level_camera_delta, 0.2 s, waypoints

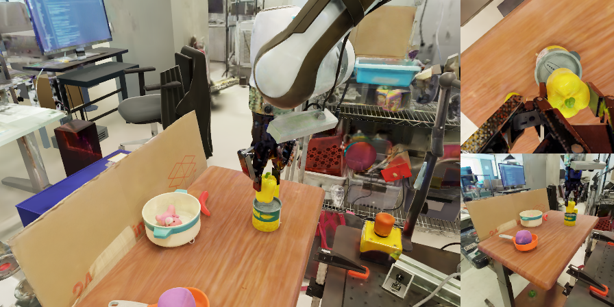R 79 377 592, 0 100 0, -85 0 -53, 46. Camera 486, 0 46 89, 100 0 0

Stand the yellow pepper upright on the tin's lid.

R504501497499500500460
